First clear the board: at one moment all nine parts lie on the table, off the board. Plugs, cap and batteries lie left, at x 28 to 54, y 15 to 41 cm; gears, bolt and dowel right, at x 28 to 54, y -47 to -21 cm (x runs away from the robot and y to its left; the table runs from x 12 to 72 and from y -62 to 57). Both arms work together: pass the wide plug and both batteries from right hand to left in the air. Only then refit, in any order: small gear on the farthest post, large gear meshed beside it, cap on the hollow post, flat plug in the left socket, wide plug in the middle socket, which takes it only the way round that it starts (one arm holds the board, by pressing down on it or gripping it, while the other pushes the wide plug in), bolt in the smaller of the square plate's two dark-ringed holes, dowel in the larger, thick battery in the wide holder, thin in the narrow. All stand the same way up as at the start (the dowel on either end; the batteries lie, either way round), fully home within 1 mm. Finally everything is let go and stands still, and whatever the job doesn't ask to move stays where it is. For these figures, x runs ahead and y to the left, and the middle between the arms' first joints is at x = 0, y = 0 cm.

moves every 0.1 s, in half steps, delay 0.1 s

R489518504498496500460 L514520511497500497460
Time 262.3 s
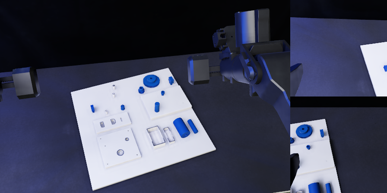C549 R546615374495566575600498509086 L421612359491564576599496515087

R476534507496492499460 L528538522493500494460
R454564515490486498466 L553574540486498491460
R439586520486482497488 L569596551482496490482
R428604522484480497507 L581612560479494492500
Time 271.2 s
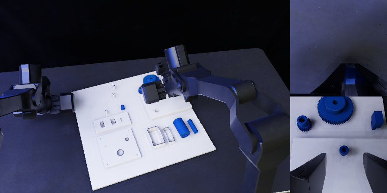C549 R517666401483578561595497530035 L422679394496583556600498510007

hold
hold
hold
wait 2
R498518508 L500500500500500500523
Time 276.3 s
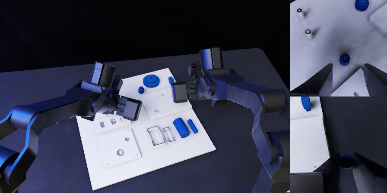C549 R546665396498578563600496507010 L480669387524578558593498464029

R637502453500538502500
R630506456500536502500
R590528470500526500500
R555552481500516500500
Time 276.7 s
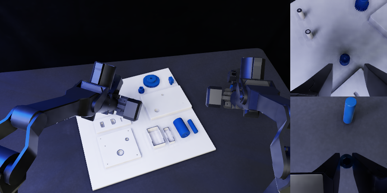C549 R575667386516578560598497479010 L480669387524578558593498464029

R520564494
R507564497
R498542502
R498526502
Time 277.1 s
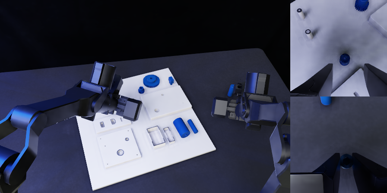C549 R577678385517578560597497477010 L480669387524578558593498464029

R500510502
hold
hold
hold
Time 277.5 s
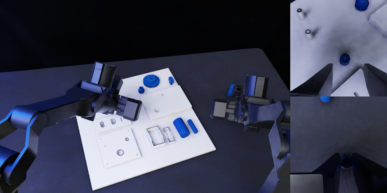C549 R578679386517577561597497477010 L480669387524578558593498464029

hold
L504516509500500498506
L506532520502500498506
L509544526
L511546527
L508536520
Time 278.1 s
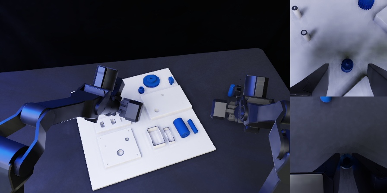C549 R578679386517577561597497477010 L482675391525577558593498464036

L505526513
L503512507
L501504504
hold
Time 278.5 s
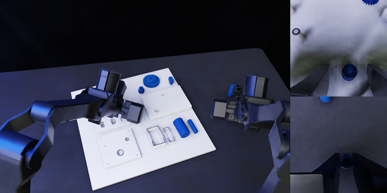C549 R578679386517577561597497477010 L482680393525577559593498464036

hold
hold
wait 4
R500500500500500500522 L500500500500500500473
R500500500500500500522 L500500500500500500472
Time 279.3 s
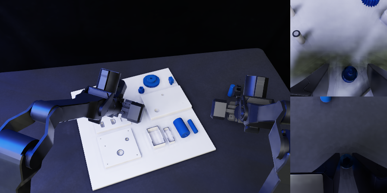C549 R578679386517578561597497477014 L482680393525577559593498464029

R498498500500500500514 L498502500498500500486
R501492504 L500500500
R502496502
R502496502
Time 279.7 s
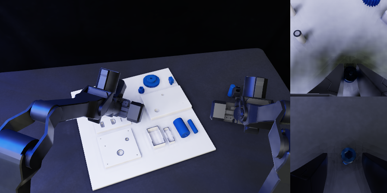C549 R577680385517579560597497477033 L482680394525578558593497464010

hold
hold
hold
R496476489
R495456476
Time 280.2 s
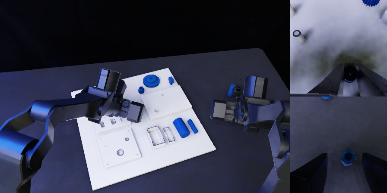C549 R577678385517578560597497477033 L482680393525578558593497464010

R478436471500496500500 L500480500
R461428471500492500500 L500460498
R422450500502478498500 L488440498502498500500
R390476526504466499500 L476430497502496500500
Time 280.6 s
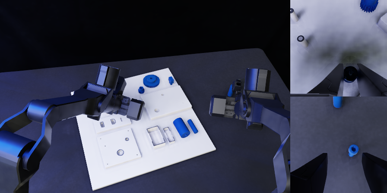C549 R571667381514578561598497482033 L482675393525578558593497464010

R364494543506460501500 L431454498502486500500
R357496549506460501500 L392478498500478500500
R354498553506462501500 L362498495500472500500
R353498555504464499500 L352498493500468500500
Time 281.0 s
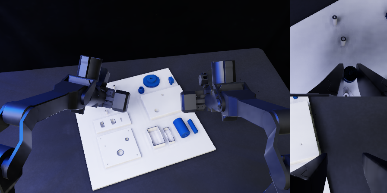C549 R545665389497575566600497508033 L467667393518577561597497474010

R354498553504466501500 L348498494500466500500
R354496553506468501500 L346500494500464500500
R361500550506472501500 L348500494500466500500
R369502548504476501500 L348498494500466500500
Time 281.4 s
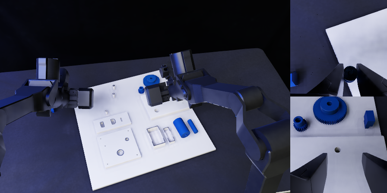C549 R516665400481573566595497530033 L437666392503577564600498498010

R408510538502484500500 L356502494500468500500
R443516529502490500500 L364506494500468500500
R477514513 L407532497500478500500
R493506505 L443554500500486500500
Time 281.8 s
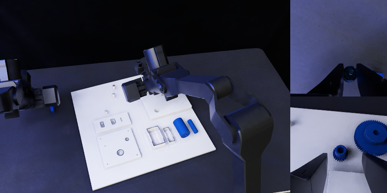C549 R499667408474572565591497540033 L407668392488577563598498522010

L477566501
L492564500
L500544500
L502528500
